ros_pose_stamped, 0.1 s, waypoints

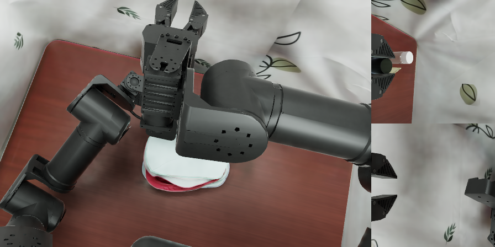R 512 100 446, 85 5 -52, -5 100 3, 29. L 422 -35 170, 9 -94 -34, -100 -9 0, 25. Camera 156 7 1018, 26 7 -96, 25 -97 0
right_pose: {position: {x: 0.5120, y: 0.1000, z: 0.4455}, orientation: {x: -0.013, y: 0.873, z: 0.023, w: 0.487}}
right_gripper: {position: 0.0290}
left_pose: {position: {x: 0.4217, y: -0.0350, z: 0.1696}, orientation: {x: 0.605, y: -0.552, z: 0.423, w: 0.387}}
left_gripper: {position: 0.0254}

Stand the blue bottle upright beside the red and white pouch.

right_pose: {position: {x: 0.5113, y: 0.1005, z: 0.4459}, orientation: {x: -0.012, y: 0.873, z: 0.024, w: 0.487}}
right_gripper: {position: 0.0300}
left_pose: {position: {x: 0.4217, y: -0.0350, z: 0.1696}, orientation: {x: 0.605, y: -0.545, z: 0.434, w: 0.385}}
left_gripper: {position: 0.0125}
